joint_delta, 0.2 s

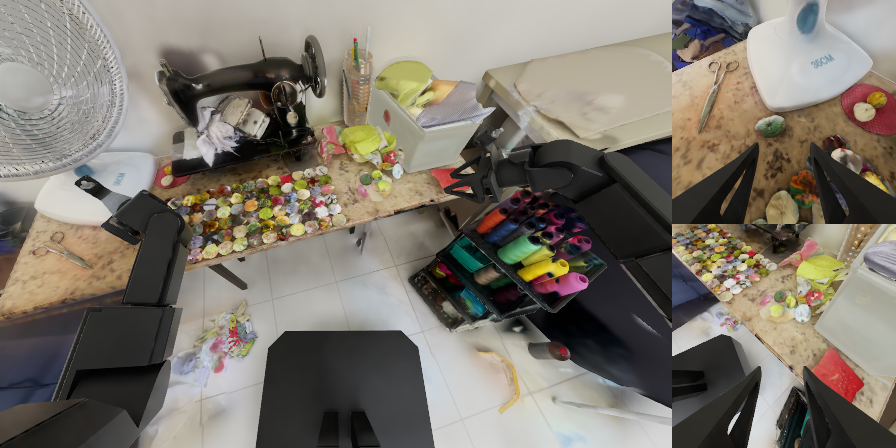R joints -24 46 24 -86 -54 47 48, 555 -241 100, 36 64 -69, 87 -49 0, 48. L joints 8 -21 0 91 3 63 -60, 498 495 45, 34 70 -63, 90 -44 0, 58. Torso joints 66. Base. Camera 217 24 500, 50 0 -87, 0 -100 0

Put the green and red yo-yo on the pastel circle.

R500500500500500500500501 L505504501492481519485501 B500500500
